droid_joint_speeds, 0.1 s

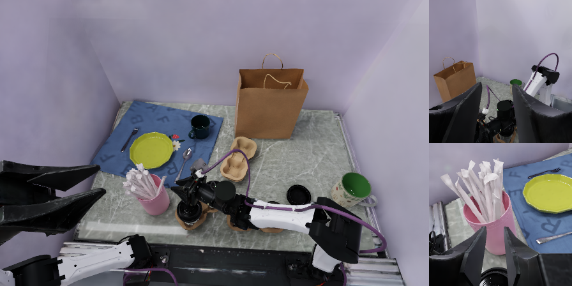R joints 67 100 55 44 2 12, 196 180 211, 41 91 -1, 90 -40 -19, 24. L joints -59 42 116 -53 2 -1, 28 238 598, 45 -82 36, -87 -49 -1, 41. Camera -120 39 935, 56 3 -83, 5 -100 0

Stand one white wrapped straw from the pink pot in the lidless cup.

[0.02, 0.00, 0.01, -0.02, 0.00, -0.02, 0.73, -0.03, -0.03, 0.01, 0.13, 0.00, 0.03, 0.54]
